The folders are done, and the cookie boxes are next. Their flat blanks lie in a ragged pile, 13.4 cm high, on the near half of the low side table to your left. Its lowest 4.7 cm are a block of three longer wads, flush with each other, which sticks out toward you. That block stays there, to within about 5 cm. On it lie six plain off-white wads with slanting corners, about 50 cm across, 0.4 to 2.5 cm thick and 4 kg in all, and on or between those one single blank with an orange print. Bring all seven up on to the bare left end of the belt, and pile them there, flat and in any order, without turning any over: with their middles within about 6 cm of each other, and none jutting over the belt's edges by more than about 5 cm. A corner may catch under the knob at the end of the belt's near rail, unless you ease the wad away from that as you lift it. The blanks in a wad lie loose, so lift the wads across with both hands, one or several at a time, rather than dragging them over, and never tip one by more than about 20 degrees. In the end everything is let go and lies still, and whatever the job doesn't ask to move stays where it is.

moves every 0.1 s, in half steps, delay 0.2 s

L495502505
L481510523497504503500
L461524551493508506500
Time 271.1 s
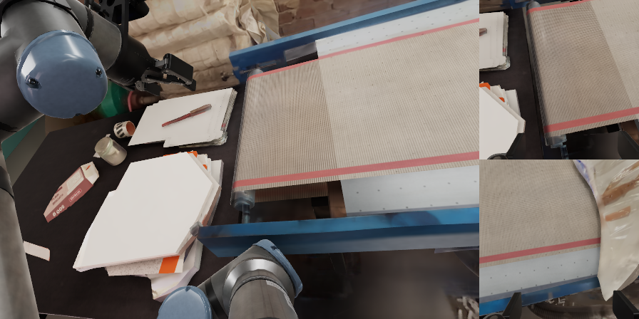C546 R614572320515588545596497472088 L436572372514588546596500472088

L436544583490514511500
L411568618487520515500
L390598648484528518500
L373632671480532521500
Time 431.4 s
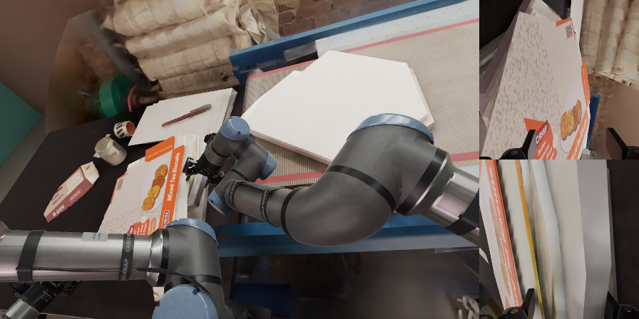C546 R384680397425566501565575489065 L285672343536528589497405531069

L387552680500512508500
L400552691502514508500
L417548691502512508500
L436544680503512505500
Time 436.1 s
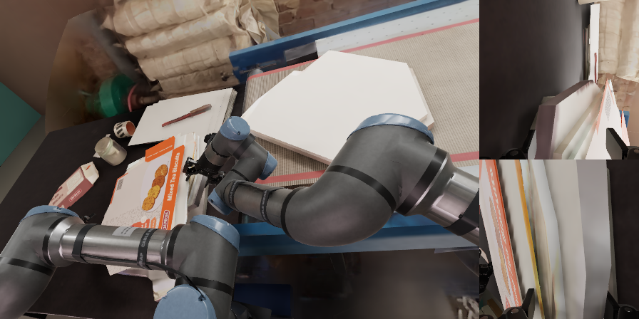C546 R384680397425566502565575489065 L259703395544532584511405530069

L500508502
L500508502
L502510501
L504510501
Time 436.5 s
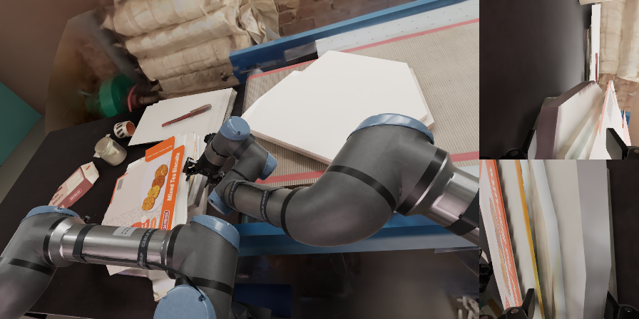C546 R384680397425566502565575489065 L258704395544532584511405530069

L504508499
L504506499
L502506500
L502504500
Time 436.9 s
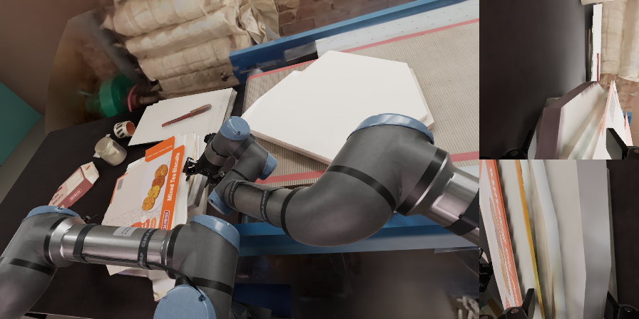C546 R384680397425566502565575489065 L259705396543533584511406531069

L502504500
hold
hold
hold
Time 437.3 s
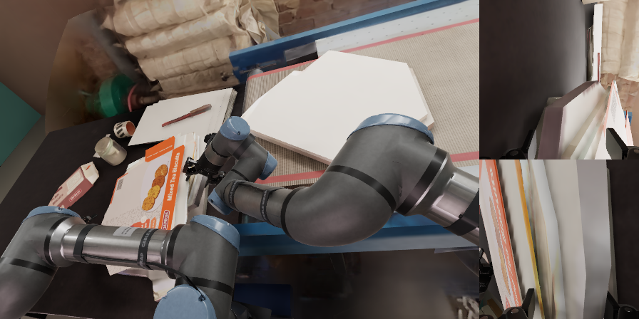C546 R384680397425566502565575489065 L259705396544533584511406531069

hold
L505504511
L509508520
L513512528
L518516533
L519516537
L522516540
L519514535
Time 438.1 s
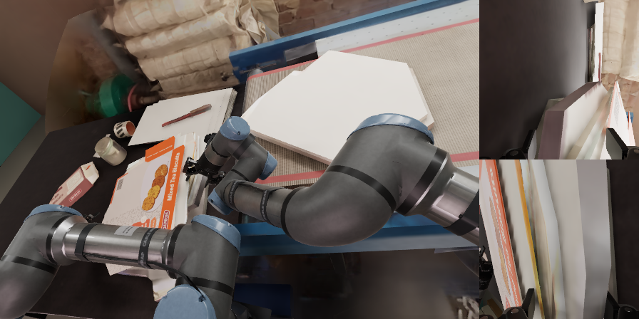C546 R384680397425566502565575489065 L260706398544533584511406531069

L519514535
L519514535
L516512531
L512508526
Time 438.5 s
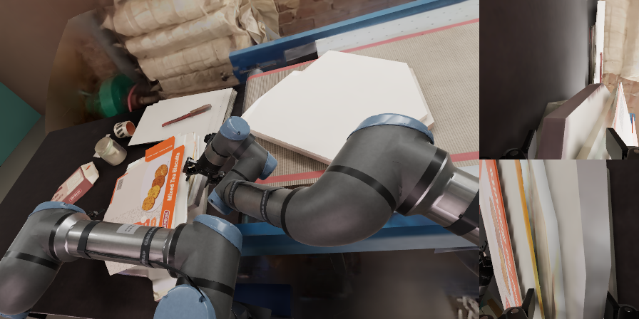C546 R384680397425566502565575489065 L262708403544533584511406531069

L511502518
R502496500 L507494511
R502494500496502501490 L503486503
R504490501495502503490 L499474494505498495487
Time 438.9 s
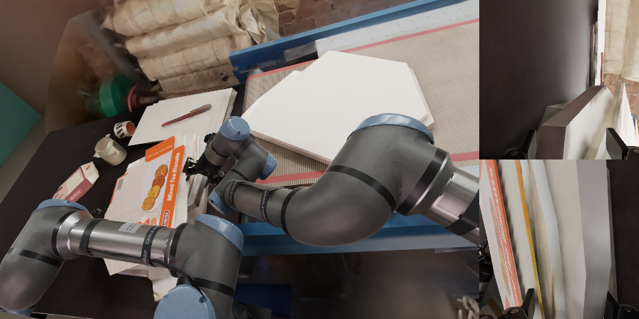C546 R384680397425566502565575489065 L264709406544533584511406531069

R508488500491502504490 L493462489510498489487
R508488500491502504490 L493464487511498487487
R510486498489502507490 L489458482517496484490
R509486494489500507490 L491456481520494479486
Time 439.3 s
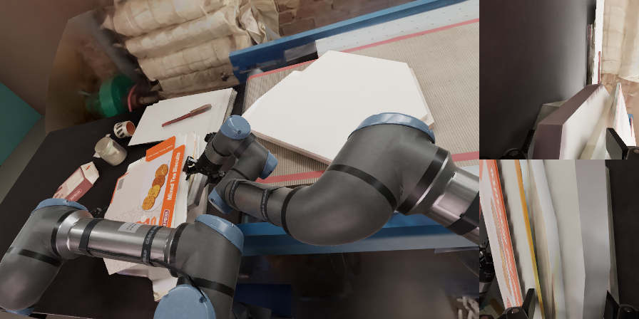C546 R385679397424565501564575487064 L265708406544531584509405530064

R511486493489500507490 L493458481520494479487
R513482493489500507490 L495454481523494474477
R515480492489500507490 L497452480524492474477
R513484493489500507490 L500456484523494476488
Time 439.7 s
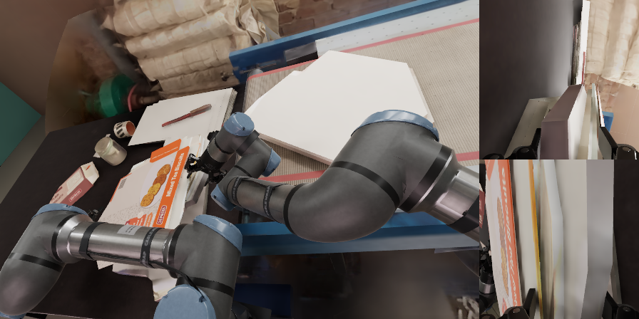C546 R386677397423563499562576483063 L264703403545521587501403523051

R513486493489500507490 L501458485521492476485
R513488493489500505490 L503458487520494479493
R511490493493500504490 L502468491515494484466
R507492494 L501476494510496489466
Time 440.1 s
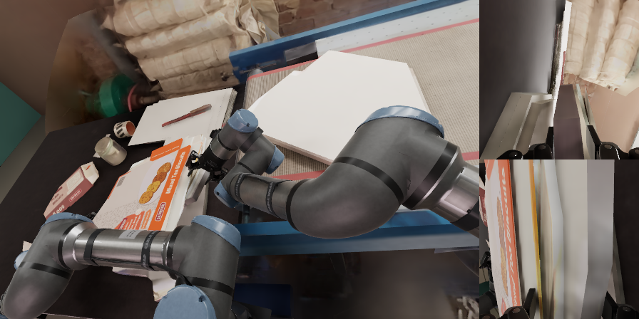C546 R388675397421561496560577479063 L265699401545507589489401513034

R503498495 L499484496505498495470
R501500496 L497490497501498498471
R501502496 L498492499502500500472
L498494499500500500472
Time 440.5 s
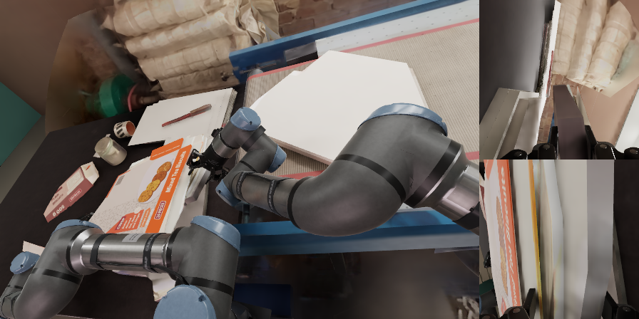C546 R389674396420560495559577478063 L265696401543501590484402509028

L498494499500500500472
L498496499
hold
hold
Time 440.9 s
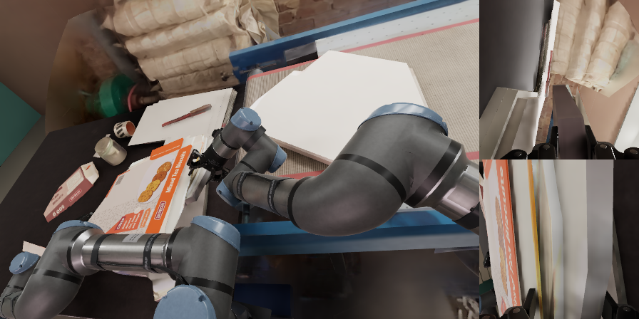C546 R389674396420560495559577477063 L265696401543500590483402508028

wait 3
R500496500 L498490500501500504490
R502492500501500504490 L498482500
R504488499 L500470500503500505490
R504484499503500505490 L500462500504500507490
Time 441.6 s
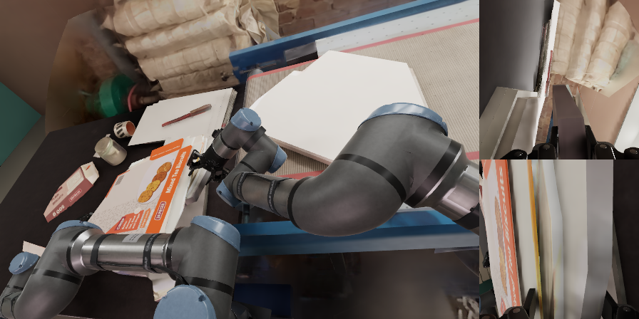C546 R389674396420560495559577477063 L265695400543500590483402508028

R506482501504500507490 L502458501504498507490
R506482501504500507490 L502454501504498507490
R506480501504500507490 L502452501504498507490
R506480501504500507490 L502452501504500507490
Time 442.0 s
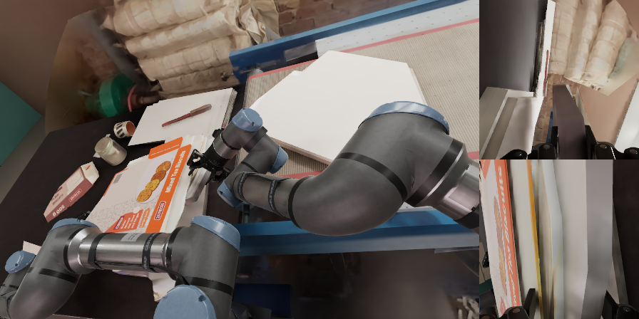C546 R390673395419558495558579478063 L265691400543500590486401507028

R506480501504500507490 L502452501504500507490
R508478500504500507490 L502450501504500507490
R508478500504500507490 L504450501504500507490
R508478500504500509490 L504450501504500507490
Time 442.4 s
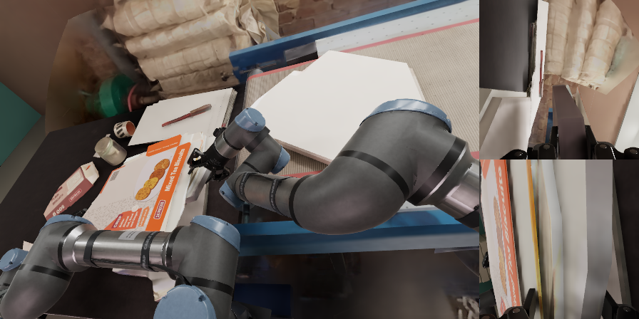C546 R391671395417556496556580479063 L265686400543500590488401506028

R508480500504500509490 L504450501504500507490
R506482501504500507490 L504456501504500507490
R507482502504500507490 L504458501502500508490
R507482502503500505490 L504460501502500508490
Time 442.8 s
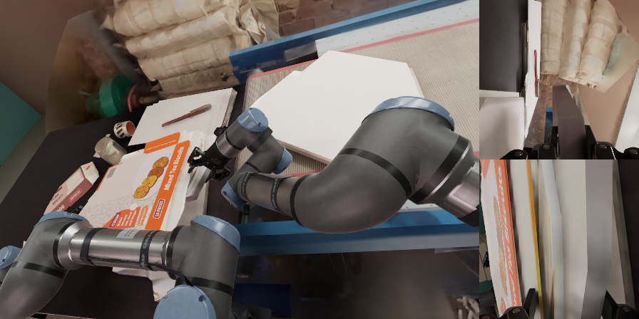C546 R391669395416553497553582480063 L266680400543500590491400504028

R507484502503500505490 L504462501501500506490
R506484501503500505490 L504464501503500505490
R506486501503500505490 L504466501503500505490
R506486501503500505490 L504468501
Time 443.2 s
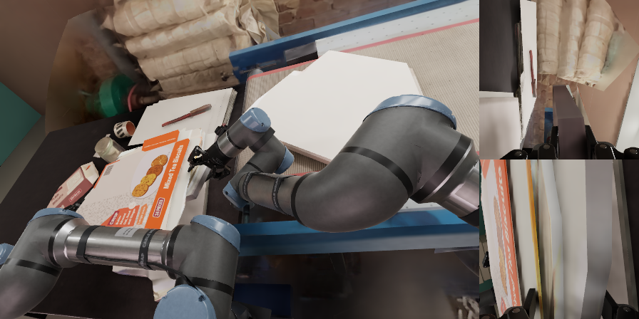C546 R392667395414551497551584481063 L266675400543500590494400503028

R505490503 L502476501
R505490503 L502478501
R505490503 L502480501501500504490
R505490503503500503490 L502480500
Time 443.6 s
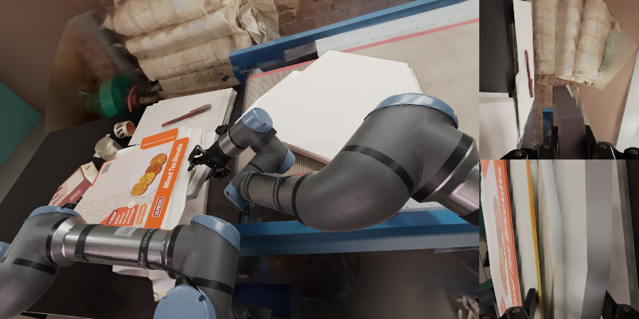C546 R393666394413550498549585482063 L266672400543500590495400502028

R505490503 L502480500
R505492503 L502482500
R503492503 L502484500501500504490
R503492503 L502486500
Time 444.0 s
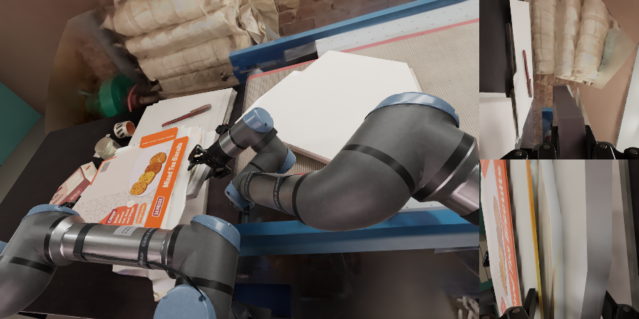C546 R393665394413549498549586482063 L267669400543500590496400502028

R503494503501500504490 L502486500
R502494501 L502488500
R502494501 L502488501
R502496501 L502490501501500504490
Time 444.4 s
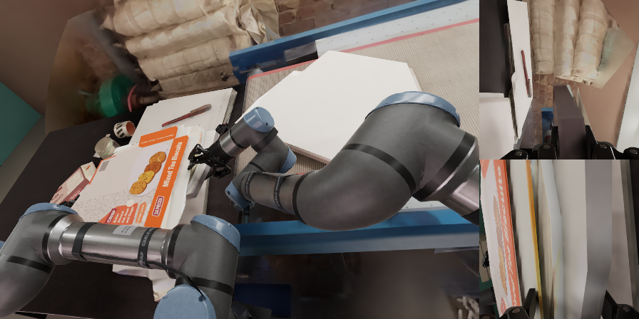C546 R393665394413548498548586483063 L267668400543500590497400501028

L502490501
R502500500 L502492501
L500492502
R502500500 L500492502
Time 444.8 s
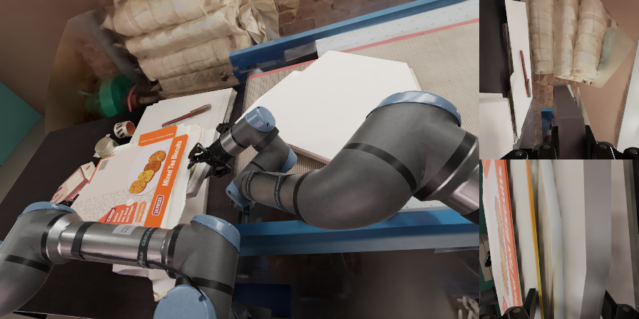C546 R394664395412547498547587483063 L267666400543500590498400501027

R502500500502500500490 L500492502
L500490502
R502498500 L502490500502500501490
R500496500 L500490500
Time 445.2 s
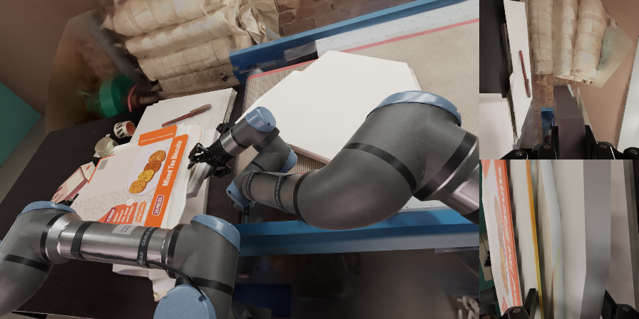C546 R394664394412547498547587483063 L267666400543500590499400501027

R500494500 L500490500
R500494500 L500492500
R500496500
hold
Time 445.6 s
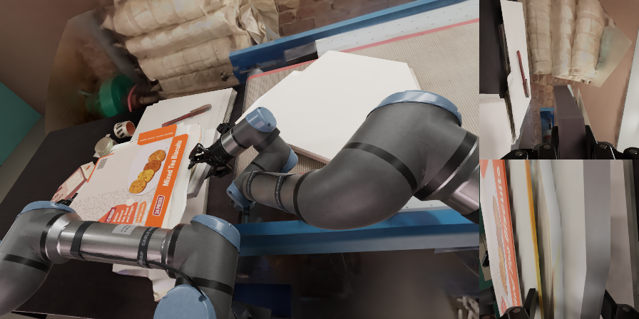C546 R394664394412547498547587484063 L267664400543500590499400500027

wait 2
R498482500502500501490 L500486502
R498464500504500501490 L502468501
R504434501506502501490 L510440506
R513408501511502502490 L518412508500502502490
